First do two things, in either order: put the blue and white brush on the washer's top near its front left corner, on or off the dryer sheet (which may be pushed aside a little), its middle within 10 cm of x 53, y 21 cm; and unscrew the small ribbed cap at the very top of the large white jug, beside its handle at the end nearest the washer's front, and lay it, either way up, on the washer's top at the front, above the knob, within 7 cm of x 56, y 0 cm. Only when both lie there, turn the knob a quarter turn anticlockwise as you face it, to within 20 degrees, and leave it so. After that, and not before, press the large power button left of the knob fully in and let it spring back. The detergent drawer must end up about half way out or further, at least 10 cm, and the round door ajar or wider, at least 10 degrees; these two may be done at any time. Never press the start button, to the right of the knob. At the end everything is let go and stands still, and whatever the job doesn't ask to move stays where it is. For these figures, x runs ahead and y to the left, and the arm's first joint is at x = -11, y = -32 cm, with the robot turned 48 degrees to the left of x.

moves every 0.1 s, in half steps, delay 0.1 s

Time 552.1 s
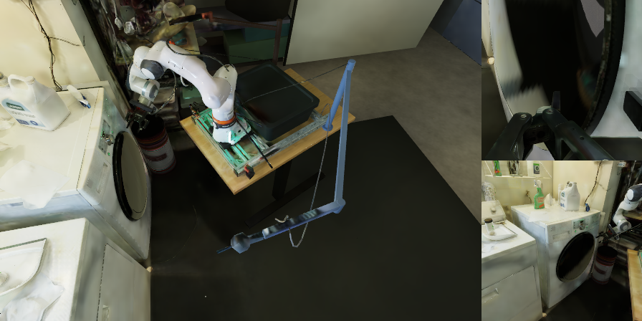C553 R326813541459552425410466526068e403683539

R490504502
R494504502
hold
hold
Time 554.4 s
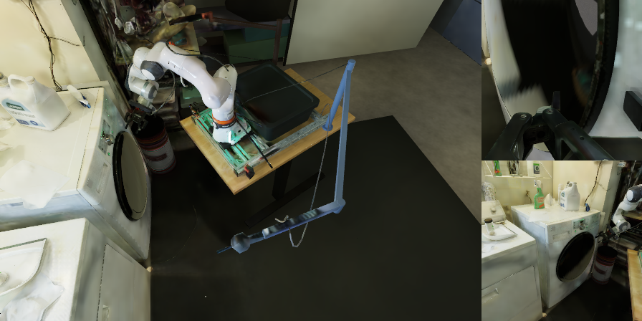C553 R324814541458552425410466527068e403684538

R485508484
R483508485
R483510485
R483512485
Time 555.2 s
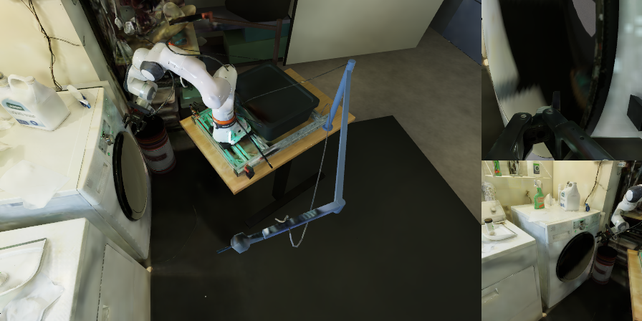C553 R323815539458552426410466528068e402685538

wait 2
R502506488
R504512477
R506518465
R510524455
R517522457
R525518464
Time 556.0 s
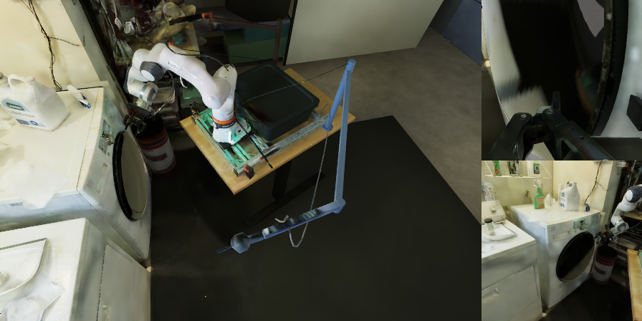C553 R323816536458552425410467528068e402685537

R549514476
R573510488
R598506491
R613500496
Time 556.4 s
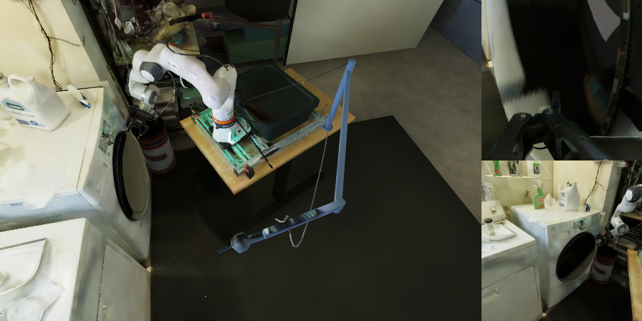C553 R328819534458552425410467528068e402685537

R602492496
R603484494
R598478491
R593474491
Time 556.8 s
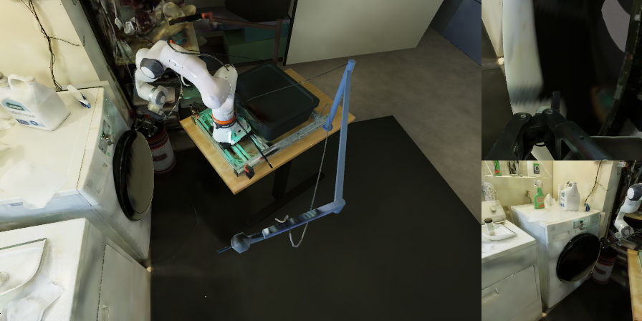C553 R341822535458553426410468528068e404682539

R584474490
R575474488
R564474488
R553474488498498505500
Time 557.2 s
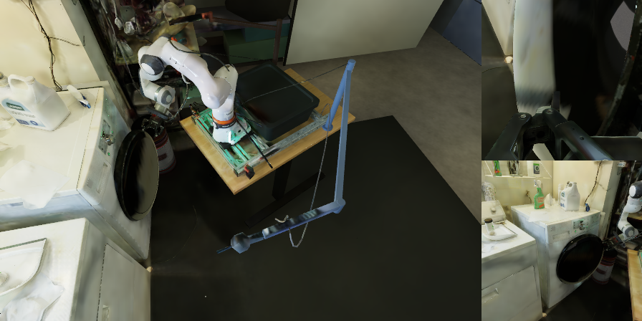C553 R352822535458553426410468528068e405678540

R544474487498498505500
R539474489498498505500
R534474489498498505500
R532474489498498505500
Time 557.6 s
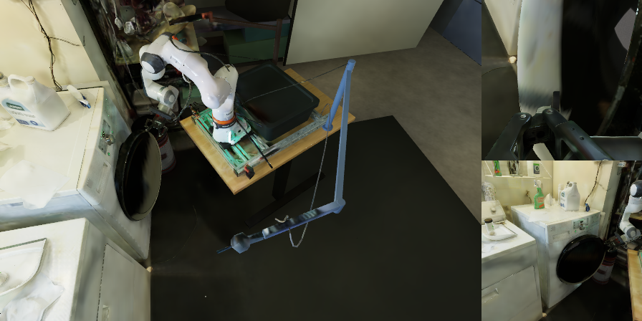C553 R357822534458553427410468528068e406677541

R532474489498498505500
R529474491498498505500
R524476490498498505500
R518476491498498505500
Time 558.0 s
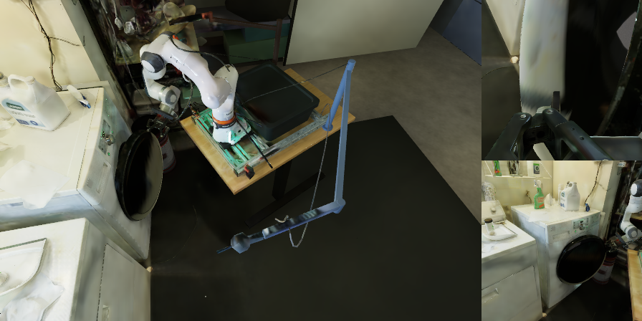C553 R360822534458554427410468528068e406676541

R514476492498496505500
R512476493498496505500
R512476493498498505500
R512480493
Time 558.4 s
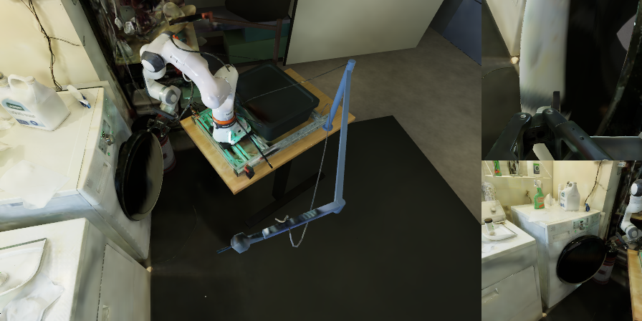C553 R360821534458553426410467528068e407675541

R510484494
R507490495
R502496499
hold
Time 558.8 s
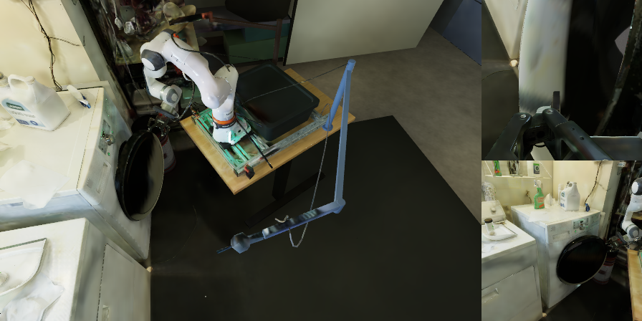C553 R362819533457552426410466528068e407673541

hold
R500504500
R500504500
R500504500
R500504500
R498504501
R498504501
R498504501
R498504501
R498504501
R498504501
R498504501
R498504501
R498504501
R498504501
R498490527
R497474553
R497466563
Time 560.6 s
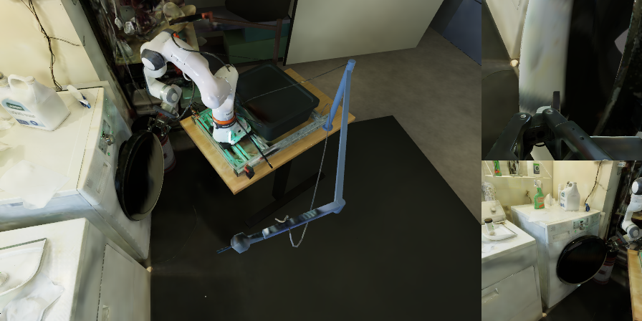C553 R362818534458552426410466527068e408672541

R490432551509496501494
R482400531517492500494
R473364498528488500493
R470338473536484499500
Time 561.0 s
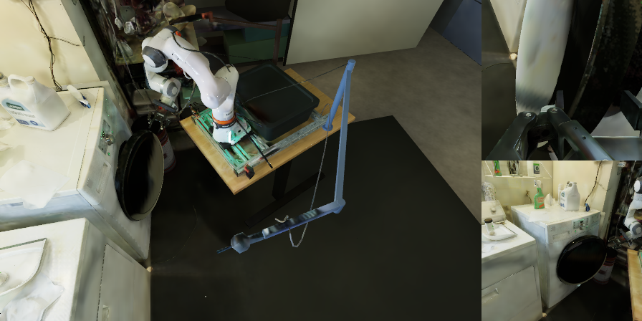C553 R361814543459553426410464524061e409670543

R475328454544484498500
R492368454533490498500
R501368452534490499500
R507370458536490499500
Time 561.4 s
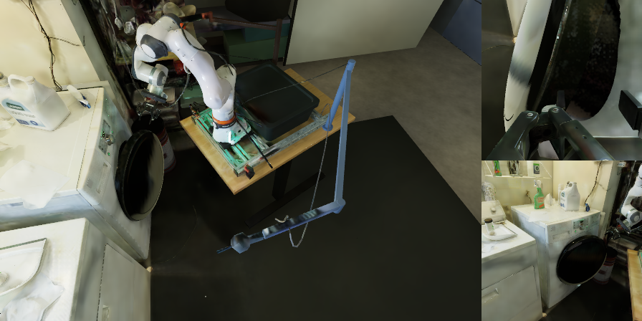C553 R353791540465566434409459507059e417649529

R503356460540488499500
R495338455542486503494
R491328450543486505494
R493328449543486505493
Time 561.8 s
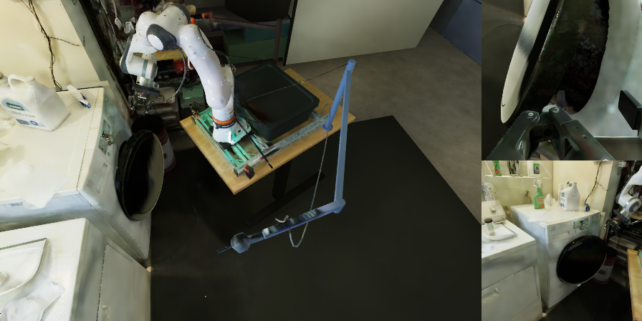C553 R349772536471579445409460490056e430634519

R495330450543486505500
R495336450541488505500
R493342451540488508500
R485356450540486508500
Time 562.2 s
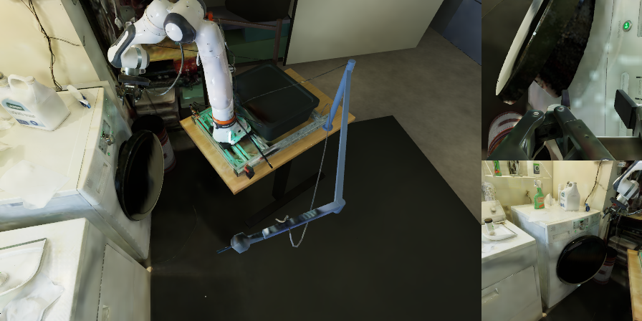C553 R345748530476589462411464471051e449624513

R476370449540486508500
R458384448540484508494
R440394446540484508494
R424416450537484507500
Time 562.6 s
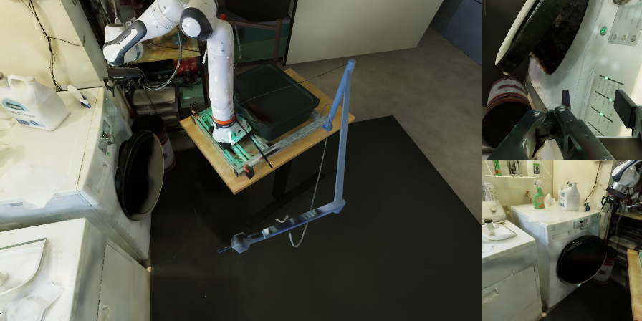C553 R340728525476595481416470455048e461620511

R419436453532486505500
R416452456529486502500
R437474467519490499500
R432486469519492499500
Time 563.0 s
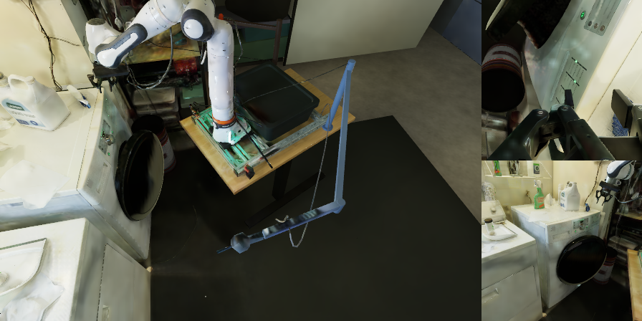C553 R329717519473596496421476444045e460620509

R425490467521490498500
R416490462523488497500
R426490460518490497500
R429492461516492498500
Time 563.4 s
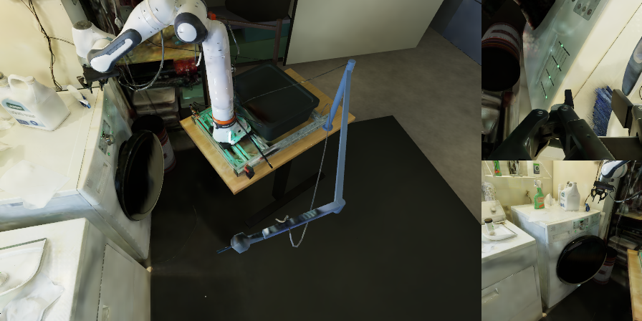C553 R319715517472596506425482437045e453622507

R437494467516494498500
R445492470514494499500
R451494470512494497500
R461494472510496498500
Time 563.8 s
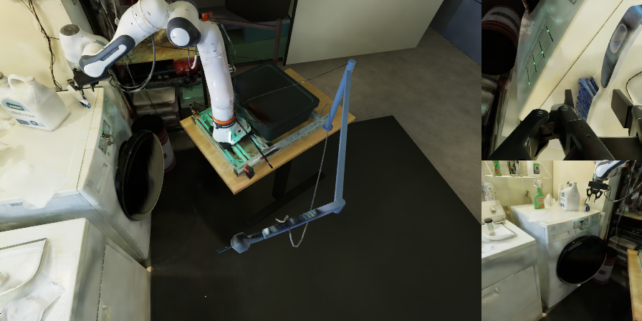C553 R311714514472595513427488433045e446625505

R466494475508496499500
R473494474506496498500
R477494475506496498500
R477494475
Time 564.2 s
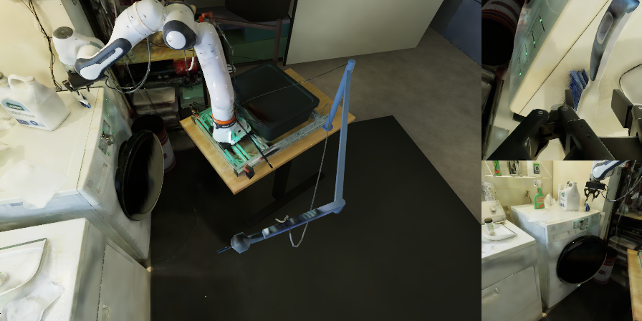C553 R306713513471594517429491431045e442626504

R479496474506498498500
R483496474
R488498475
R493498477
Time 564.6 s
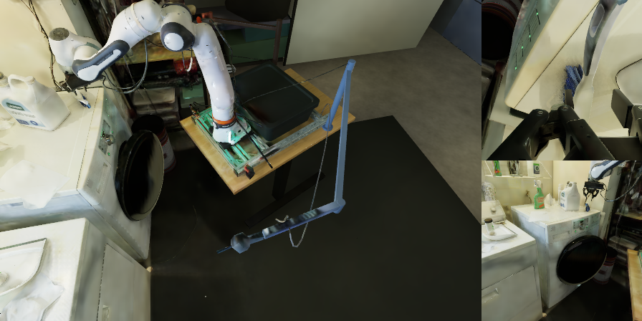C553 R304713513471594520429493430045e440628503

R496498478
R498498479
R500498478
R499498481
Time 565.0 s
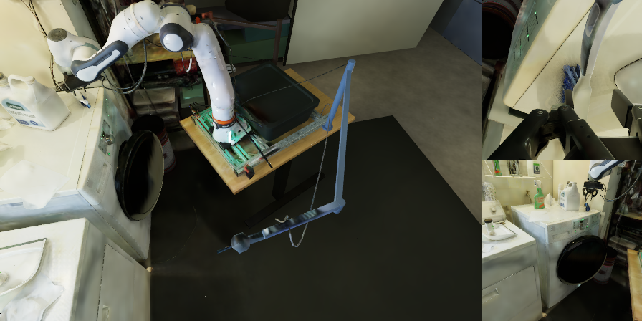C553 R303713512471594520429493430045e439628503

R499500487
R500500496
hold
hold
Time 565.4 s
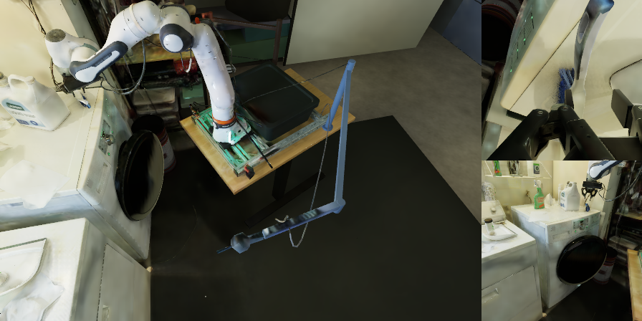C553 R303712509472594520429494429045e438628502

hold
R496526510
R491546514498498501500
R488560518
R482562516498496505500
R487546510498496505500
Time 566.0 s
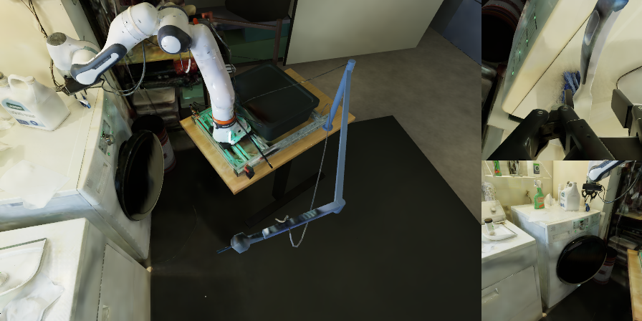C553 R302718512473594521429495430045e436629502

R490538508496496506500
R493528505496496506500
R495526504496496506500
R495524504495496504500
